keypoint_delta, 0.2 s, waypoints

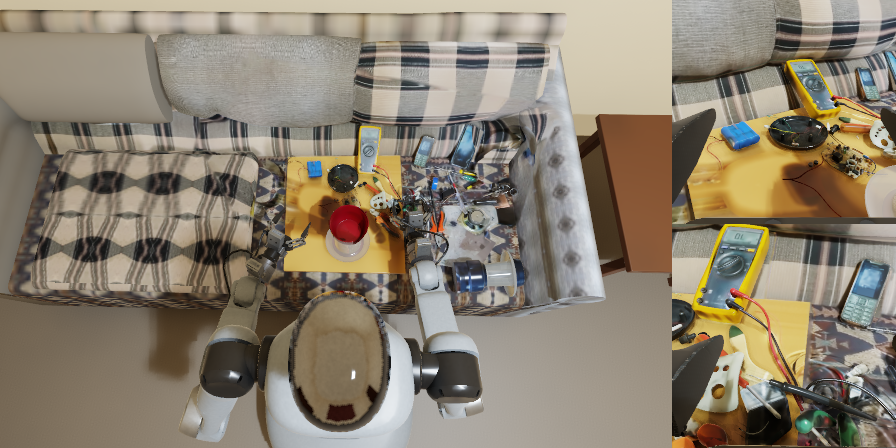R 234 1315 518, -10 27 96, 99 -3 11, 98. L -142 1237 437, 50 6 87, 87 -3 -50, 98. Camera 1389, -1 95 31, 100 1 0

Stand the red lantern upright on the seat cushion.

L506529479512490479524492497
